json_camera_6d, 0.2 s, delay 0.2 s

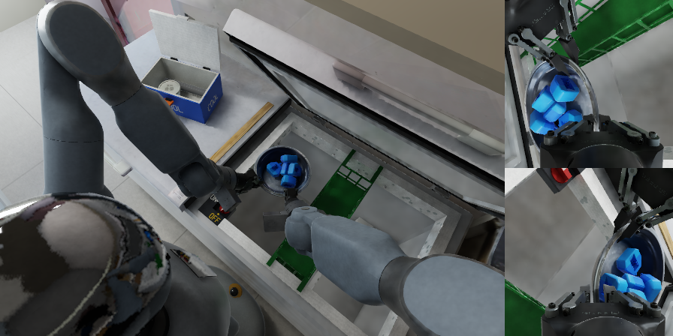R 112 84 873, -2 -18 98, -9 -98 -18, 19. L 33 50 894, 56 9 83, -67 64 38, 9. Camera 883, 0 -48 -88
{"right": {"position": [0.112, 0.084, 0.873], "rotation": [-0.996, 0.090, -0.003, -0.088, -0.980, -0.178], "gripper": 0.019}, "left": {"position": [0.033, 0.050, 0.894], "rotation": [0.495, 0.765, -0.413, -0.668, 0.638, 0.382], "gripper": 0.009}}

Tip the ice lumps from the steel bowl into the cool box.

{"right": {"position": [0.112, 0.100, 0.792], "rotation": [-0.996, 0.088, -0.007, -0.085, -0.981, -0.176], "gripper": 0.056}, "left": {"position": [0.033, 0.051, 0.894], "rotation": [0.494, 0.765, -0.414, -0.668, 0.638, 0.383], "gripper": 0.000}}
